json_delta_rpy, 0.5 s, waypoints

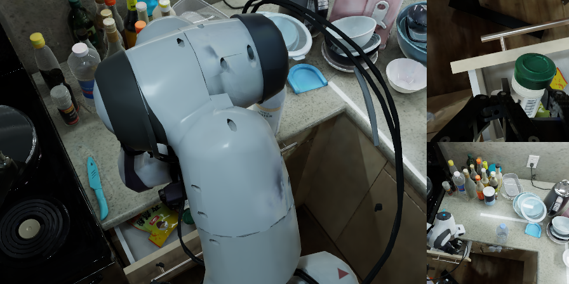R 347 133 15, -26 -10 -96, -32 95 -1, 38. Camera -118 73 1030, 55 0 -83, 1 -100 0

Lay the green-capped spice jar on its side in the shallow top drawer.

{"arm": {"position": {"x": 20.4, "y": 8.0, "z": -76.7}, "rotation": {"roll": 7.4, "pitch": -13.5, "yaw": -16.2}, "grip": 0.00}}
